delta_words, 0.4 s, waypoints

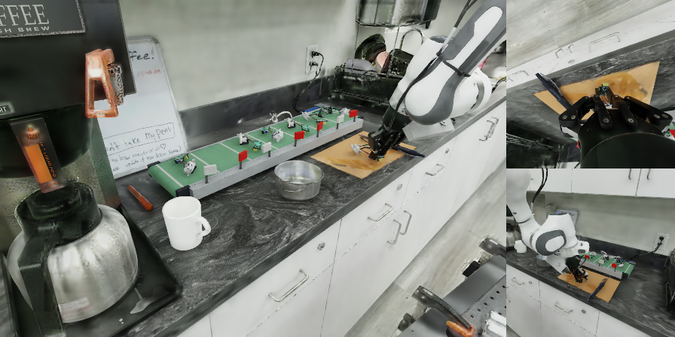R 368 396 782, -11 94 31, -93 1 -37, 24. Camera 425, 0 49 87, 100 1 0

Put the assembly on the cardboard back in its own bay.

R left 3 up 52 near 1 tipaway 0 close 24
